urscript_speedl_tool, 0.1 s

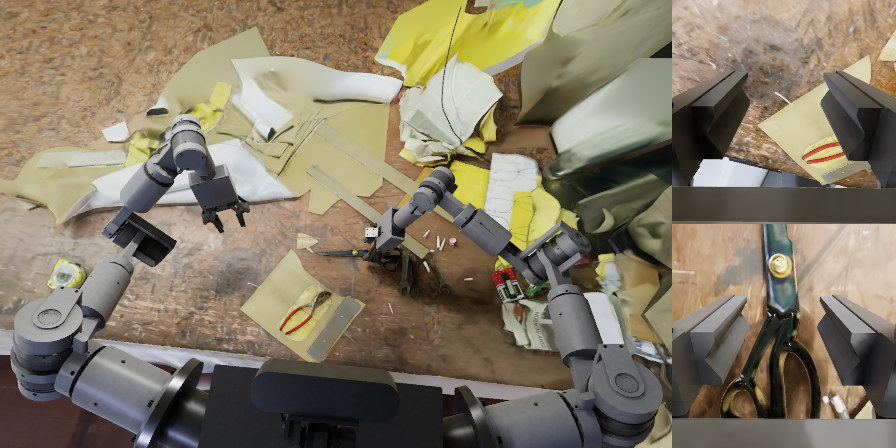R 120 1215 486, -30 95 2, 8 0 100, 44. L -259 1062 493, 9 98 -16, 95 -3 30, 46. Camera 1257, 2 91 42, 100 -2 0

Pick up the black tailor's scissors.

speedl(in_tool([-0.007, -0.008, 0.051, 0.00, 0.00, 0.00]), a=5) # right
rq_move(99) # right
speedl(in_tool([0.000, 0.000, 0.000, 0.00, 0.00, 0.00]), a=5) # left
rq_move(101) # left
